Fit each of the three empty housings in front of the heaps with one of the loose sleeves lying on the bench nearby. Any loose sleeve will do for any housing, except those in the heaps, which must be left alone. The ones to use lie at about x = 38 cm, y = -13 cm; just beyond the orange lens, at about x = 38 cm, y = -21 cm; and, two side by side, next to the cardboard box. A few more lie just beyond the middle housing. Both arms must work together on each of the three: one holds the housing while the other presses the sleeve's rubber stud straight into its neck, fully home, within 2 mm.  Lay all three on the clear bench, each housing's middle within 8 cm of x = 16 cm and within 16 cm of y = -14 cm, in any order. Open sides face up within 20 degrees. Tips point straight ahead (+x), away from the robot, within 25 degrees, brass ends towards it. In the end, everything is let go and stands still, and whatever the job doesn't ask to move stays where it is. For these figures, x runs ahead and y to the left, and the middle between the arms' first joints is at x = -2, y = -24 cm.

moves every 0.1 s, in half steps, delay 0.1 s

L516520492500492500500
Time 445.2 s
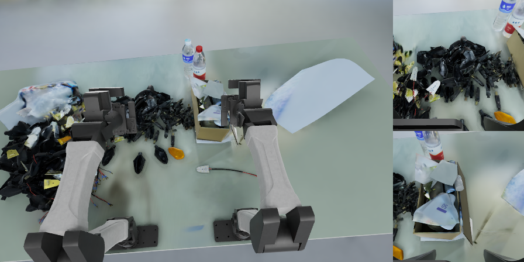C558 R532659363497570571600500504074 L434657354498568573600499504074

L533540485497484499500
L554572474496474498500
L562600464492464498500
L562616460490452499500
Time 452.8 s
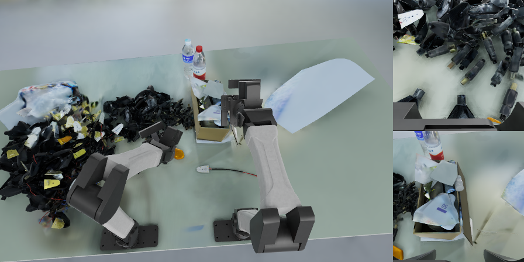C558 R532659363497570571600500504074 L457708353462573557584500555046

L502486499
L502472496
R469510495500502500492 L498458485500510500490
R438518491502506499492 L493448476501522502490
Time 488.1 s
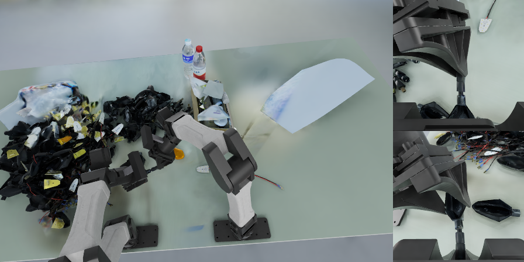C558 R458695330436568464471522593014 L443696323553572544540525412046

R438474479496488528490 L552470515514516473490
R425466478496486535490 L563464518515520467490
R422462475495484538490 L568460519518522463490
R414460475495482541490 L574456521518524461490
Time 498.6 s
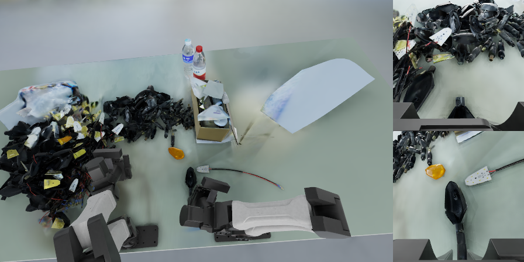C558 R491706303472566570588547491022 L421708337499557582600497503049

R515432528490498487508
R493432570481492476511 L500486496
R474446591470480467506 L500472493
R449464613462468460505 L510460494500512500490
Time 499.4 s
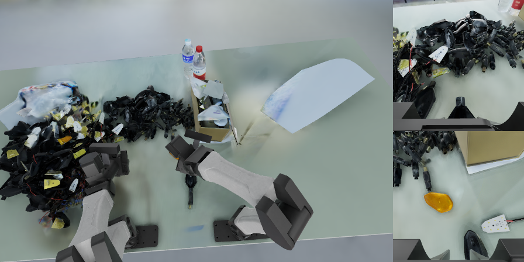C558 R482693337491588547597518485031 L424697340510555583599501488048

R439512626455464469500 L601514497486604497490
R463526597456470466500 L606518496489610497490
R480530575459474467500 L608516497492612498490
R507522526467480476500 L602516494495602496490
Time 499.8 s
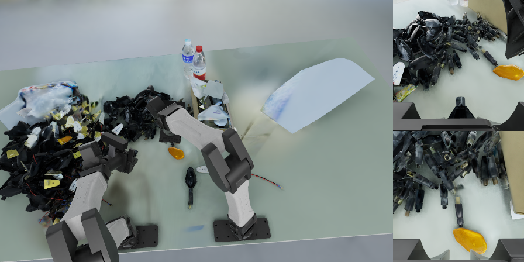C558 R469695359495594535600507496031 L433697342541560569586499449048

R522514494473488483500 L589516488497590495490
R532508476478492487500 L563514480499562494490
R525504483483496492500 L542512477498538492490
R515502493490498495500 L528510476498520492490
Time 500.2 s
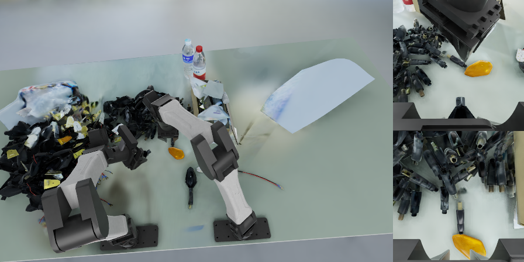C558 R470697360501597525600498501031 L443698343564561546559499419048

R512502500492498498500 L520508483498512492490
R508504502495498499500 L517508490498510492490
R507508500 L515508491498508492490
R503508501 L514508492497506495490
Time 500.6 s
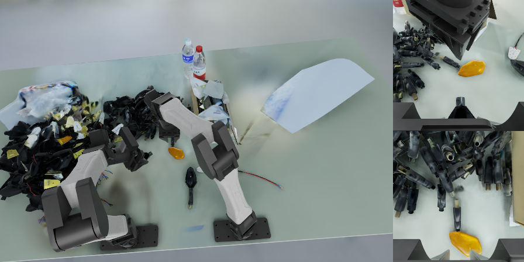C558 R471696361502597523600498502031 L444698342566560544556499417048

R497504499 L509504495
R496500500 L505502497
R497498502
R497498502
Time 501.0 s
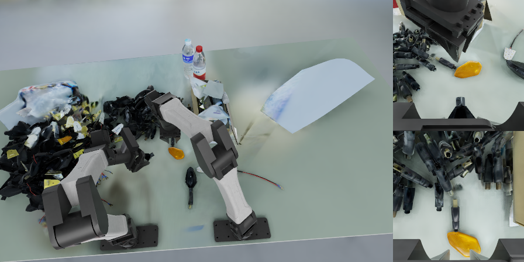C558 R471697360502598521600497503031 L445698341569559542554497416048

R497498502
R497498502
R497498502
R497498502
R498498504
R499498503
R499498503
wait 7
R495508519498500501500
R493518535494500501500
R488532554490498499500
R496546551484498496500
R509552534479498492500
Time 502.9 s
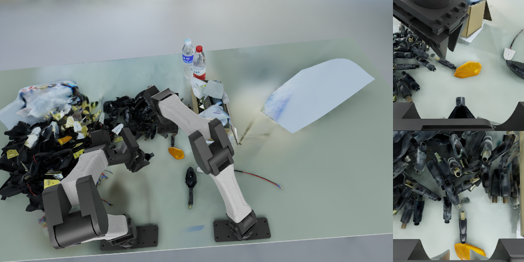C558 R467698368499597524600500502031 L445699341569559542554497416048

R516548511476496491500
R515538498479496492500
R515532493481496493500
R514526489482496494500
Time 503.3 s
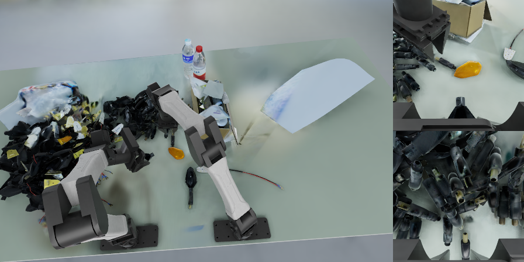C558 R467703375500598520600500503031 L445699341569559542554497416048

R517528485484496493500
R517532482484498493500
R516532481487498494500
R516536481487500494500
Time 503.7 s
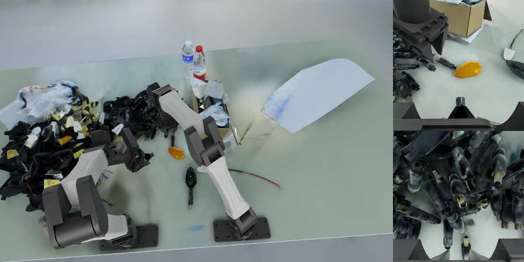C558 R467705376499598519600500504031 L445699341569559542554497416048

R516540481487500494500
R514540484489500493500
R512536488491500496500
R511534491491500496500
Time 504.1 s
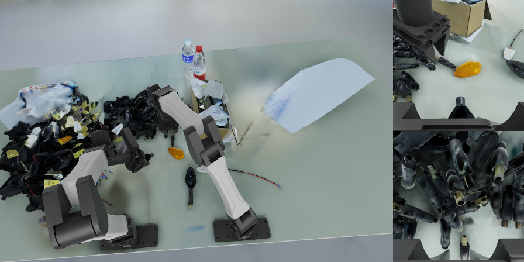C558 R467706374500599517600499504031 L445699341568560542554497416048

R511532491491500496500
R509528492493500497500
R509528492492500495500
R509528492492500495500
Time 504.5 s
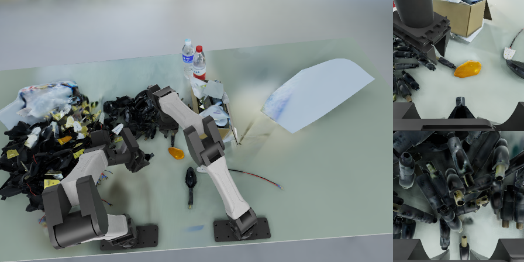C558 R468708374501599516600499504031 L445699341568560542554497416048

R509522495493500497500
R507516496
R507514496
R506512494
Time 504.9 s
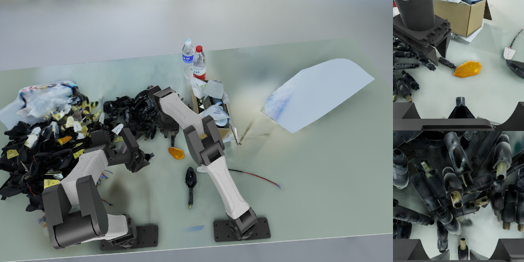C558 R468709374501599515600498504031 L445699341568560542554497416048

R501506495
hold
R497492499
R498492501
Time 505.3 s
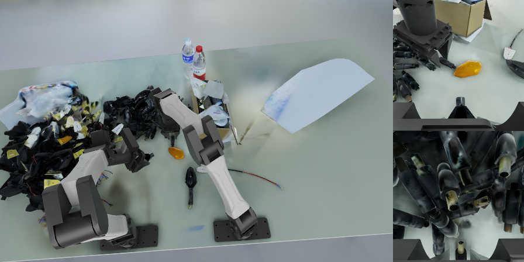C558 R469711373502599513600497504031 L445699341568560542554497416048

R498492501
R498492501
R497492499
R498492501
R498492501
R498494501
R498494501
R497492499
R498494501
R498494501
R498494501
R498494501
R500496500501500502486
R498498501501500502486
R498498501500500500484
R498498501500500500495
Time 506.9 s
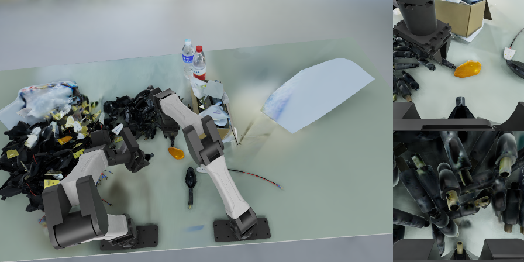C558 R469711373502599513600497504016 L445699341568560542554497416048

R500498500500500500492
R501498502500500500492
hold
hold
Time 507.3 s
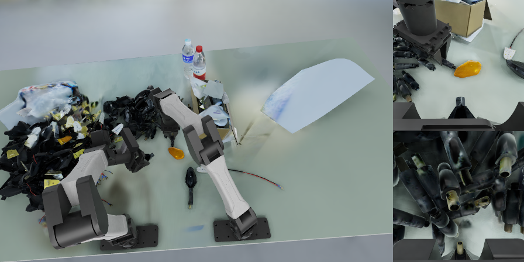C558 R469711373502599513600497504014 L445699341568560542554497416048

hold
R498498501500500500487
hold
R500482496
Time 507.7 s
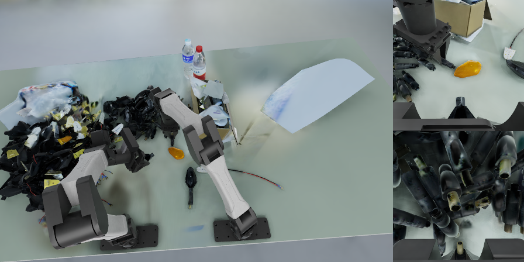C558 R469711374502599514600498504014 L445699341568560542554497416048

R504470491
R503456482499516498490
R503450475499532498490
R502452461499560498490
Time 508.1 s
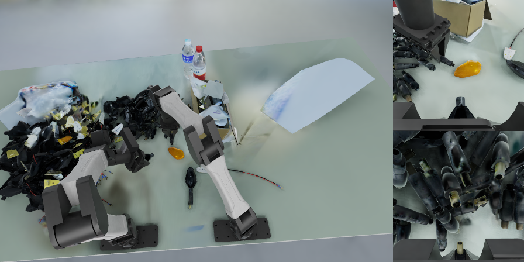C558 R469708373502599513600498502014 L445699341568560542554497416048

R499450452503582501490
R496458444503600498490
R496470439504612495490
R493484446505612492490
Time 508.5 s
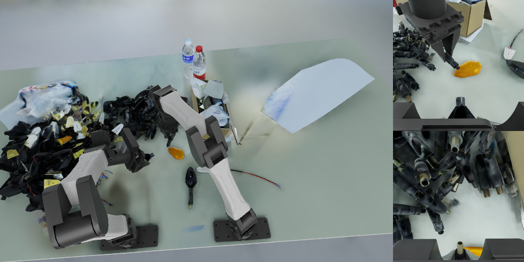C558 R468701365505599510592499461014 L445699341568560542554497416048

R496492448504608491490
R496496458506586491490
R495498468506568491490
R498496482507544493490
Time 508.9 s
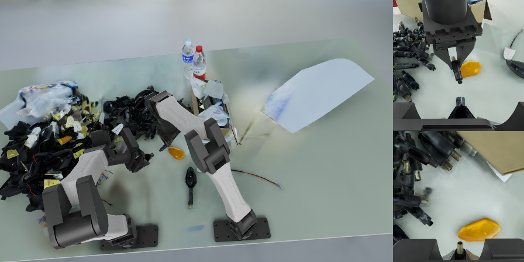C558 R466701358511599505571496429014 L445699341568560542554497416048

R505496492507528493490
R512494497507516493490
R515494498507510493490
R515492498506508494490
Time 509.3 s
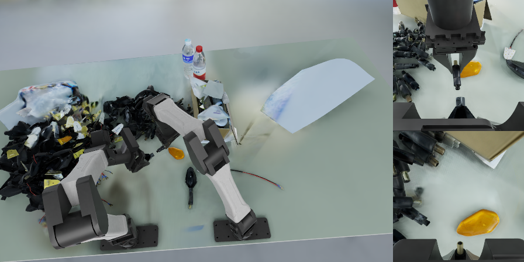C558 R464702357512599505561496421014 L445699341568560542554497416048

R514492496506506494490
R509492499506504494490
R506496499504502495490
hold
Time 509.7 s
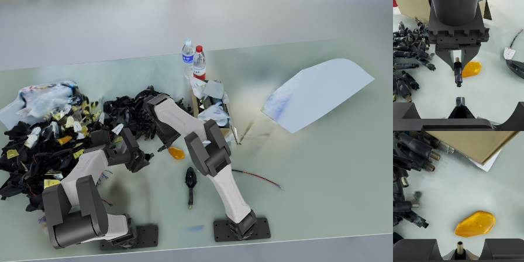C558 R466700357514599507558498419014 L445699341568560542554497416048

R502504496
hold
hold
hold
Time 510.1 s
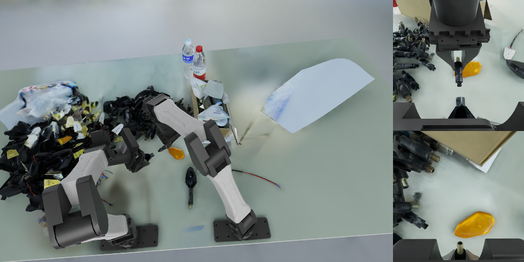C558 R466701357515599508558497419014 L445699341568560542554497416048

hold
R496500498
R492500495
R490500495
R489500493
R490500495
R492500498
R495500499
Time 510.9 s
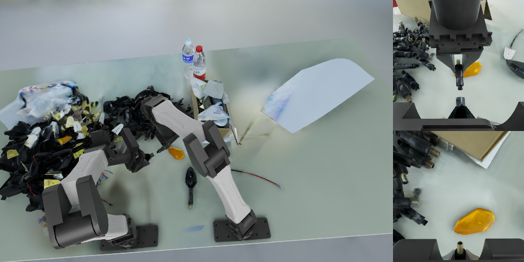C558 R465701356515599508559497419014 L445699341568560542554497416048

R496500500
R497500502
R497500502
R497500502
R497500502
R495500503
R495500503
R495500503
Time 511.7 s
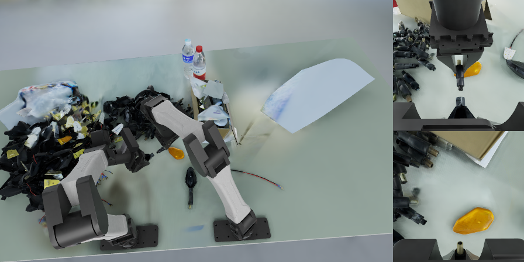C558 R465700355516598507558497419014 L445699341568560542554497416048

R495502503
R498504501
R497506499
R499506498
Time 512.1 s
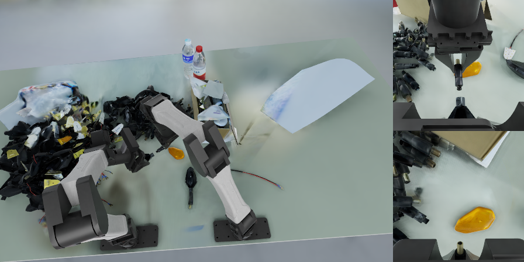C558 R464700356515599508559498419014 L445699341568560542554497416048

R499506498
R499506498
R499506498
R500506500
R499506498
R499506498
R500506500
R500504500
R500504500
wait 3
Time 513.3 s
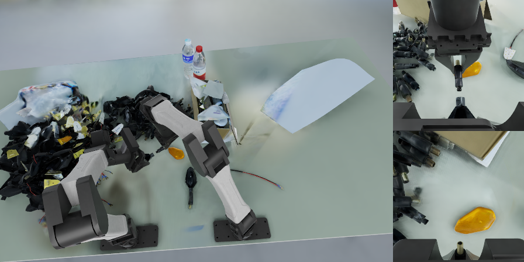C558 R464700356515599508559497419014 L445699341568560542554497416048

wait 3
R502500499
R501500497
hold
hold
R498500497498498501490
R497500495
R493500493
R492502491500496500490
R489502490
R489502490
R494500494
R496502498
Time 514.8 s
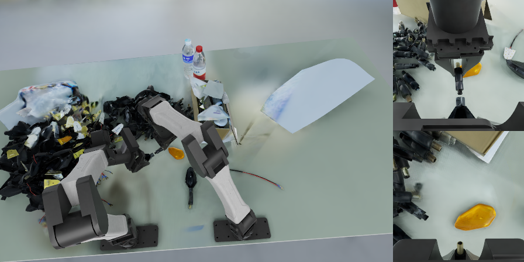C558 R462700355515599508560497420014 L445699341568560542554497416048

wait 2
R497502499
R495502499500498500490
R493502497
R491502496
R490502495498496501490 L501498502
R489502493
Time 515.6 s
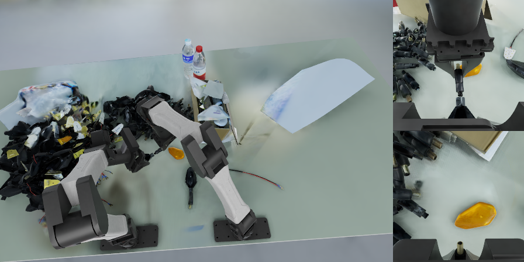C558 R462701354515599508561497421014 L445699341568560542555497416048

R484500489498496504490 L505494504502502496490
R477500486497496507490 L507492507504504495490
R467500476493494511490 L512486512507506493490
R457498468489492513490 L515480517512508493490
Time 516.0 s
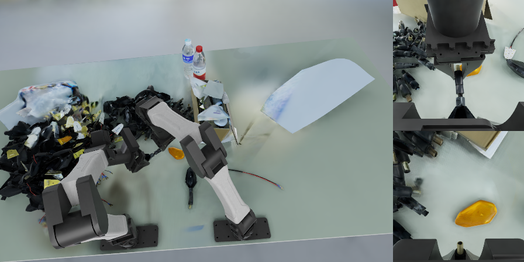C558 R461701354515599508561497421014 L445699341568560542554496416048

R444498459488490519490 L521472522517510490490
R431496448484488524490 L526464527520512487490
R427496446482488525490 L528462530522512486490
R423496444482488528490 L529460532524514485490
R423496444482488528490 L529460532524514485490
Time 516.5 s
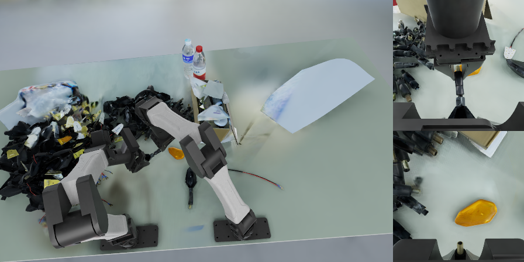C558 R461701354515598508561497421014 L445699341568560542554497416048

R423496444482488528490 L529460532524514485490
R424494445482488528490 L529460532524514485490
R424494445482488528490 L529460532524514485490
R424494445482488528490 L529458532524514485490
R424494445482488528490 L529458532524514485490
R426494444482488528490 L529458532524514485490
R424492445483488527490 L529458532524514485490
R424492445482488528490 L529458532524514485490
R424492445482488528490 L529458532524514485490
R424496445485490533490 L531460532523514484490
R424498445487492541490 L531462532522514482490
R417498441491492550490 L533460534521516478490
R413490443497490556490 L535452537522516475490
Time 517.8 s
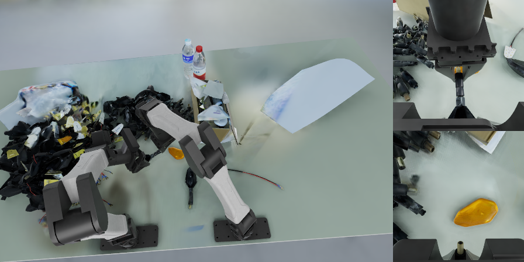C558 R460703352514599507560497420014 L445701341569561540555494416048

R411474447501488556490 L536442544527518474490
R405466448502488557490 L537432550531518474490
R403462449497486553490 L536426551534518475490
R403458449494484548490 L534424552536518475490
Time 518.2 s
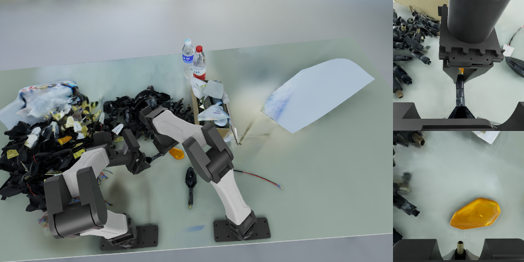C558 R460706351506599512559506419014 L446703340570561537554489417048

R405458448490484546490 L534424552536518475490
R407458447489484544490 L536424551536518475490
R410460449482482537490 L536428548538516477490
R416460451475482527490 L534430545540516480490
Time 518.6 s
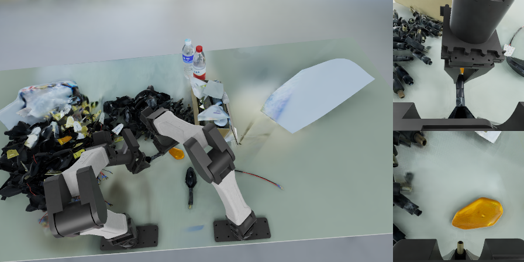C558 R460706352505599513558508419014 L445703340570561538554490417048

R419460451469482522490 L533430543542514484490
R420464450462482518490 L531434540541514487490
R423468444467482523490 L534438533538514486490
R426476437472484527490 L537446526532514483490
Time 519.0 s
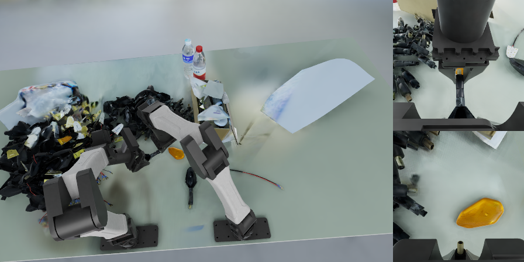C558 R459704354512599507559499419014 L445701343568560542554497416048

R427480434474484530490 L540450523526516482490
R425480435475484532490 L540450523526516482490
R425480435475484532490 L538450524526516482490
R425480435478484532490 L538450524526516482490
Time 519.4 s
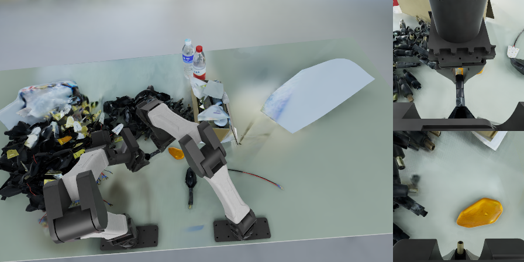C558 R459704354512599506559498419014 L445701343568559543554497416048

R425480435478484532490 L538450524526516482490
R425480435478484532490 L538450524526516482490
R425480435478484532490 L538450524526516482490
R425480435478484532490 L538450524526516482490
R463490466489492516490 L519474512514508492490
R500502500500500500490 L502500499500500500490
L502500499500500500514
R495500496
R495500496 L503498501502500499517
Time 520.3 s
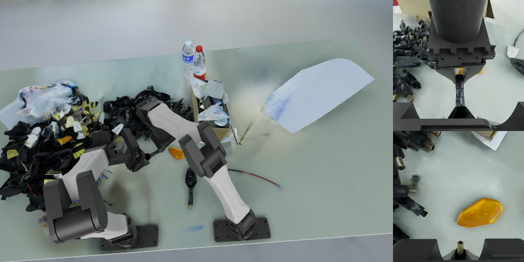C558 R459704354512599506559498419014 L445701343568559542554497416064

R495500496
R498500497 L502498499502500499511
L502498499499500498509
L492478491499500498505
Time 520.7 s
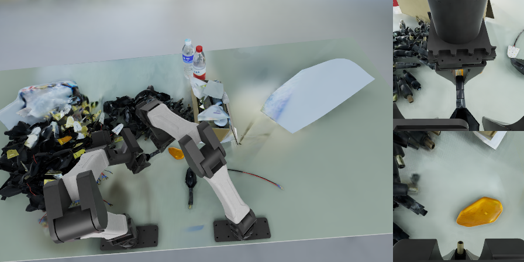C558 R459704353512599506559498419014 L445701343568559543554498416075

L482458485
R513500502500490500490 L470436478
R527498502500480500490 L461416479
R548494494500452500490 L462420481505502501500
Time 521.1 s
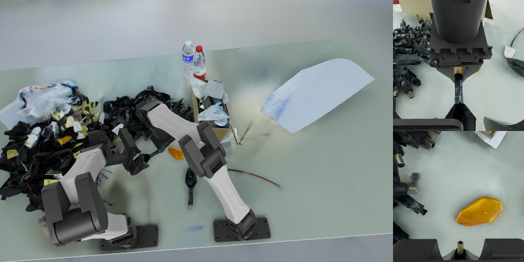C558 R460704353513599505562496421014 L441696341568560543556497417074

R563486487501426502490 L470436478
R569468486507402507490 L478454476499506498500
R565448488511386514490 L479460480498506497500
R555446487513374518490 L470466490497498499494
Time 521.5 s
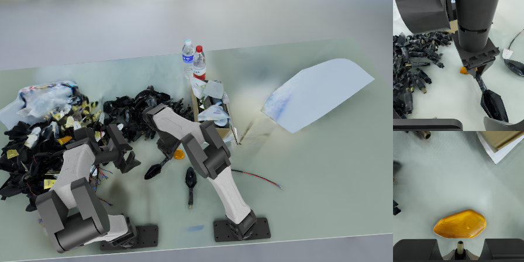C558 R471707345514599502587488451014 L436689339567560544555499417074

R549452484513368518490 L463474497496488500494
R545466482512364516490 L443490507490466506460
R546472479511364514490 L422502515482446513460
R538474477510362513490 L397514528476426519460
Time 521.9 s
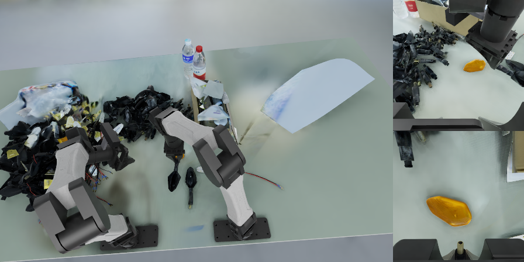C558 R479703338505600506599494512014 L431687340562562548564495423035

R531472478511362514490 L381524535473410526472
R521474473511362514490 L372538536469400526494
R516478469509360515490 L367548535465396524500
R511480468508362514490 L376548531468404517505
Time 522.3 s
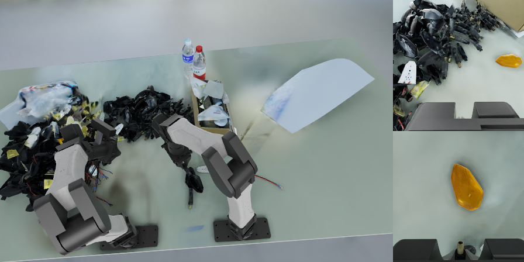C558 R485701331498600504572499569014 L417692345533575558590495456002

R506482468508362514490 L386550525471412513500
R501486467508364514490 L416524521482438513500
R497486464508364514490 L438498521494460513500
R493488465508364514490 L456482520502478511500
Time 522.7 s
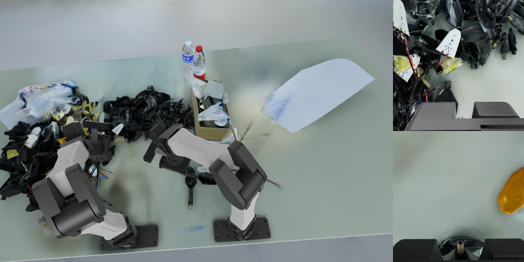C558 R486700323493600498515503599014 L407700346513584553599493487002

R491490463506364513490 L467482518504486510500
R487492459505364511490 L473486514502490508500
R486492454504366510490 L475486513502494508500
R484494451502366508490 L478488511501496506500
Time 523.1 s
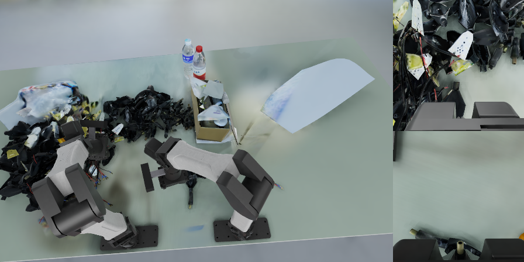C558 R483700316491599492451503587014 L405699347508584554600496492002

R483494449501366506490 L485492507
R479496450500368504490 L494500501
R475498447500370504490 L500504496
R476498454500384504490 L500504496
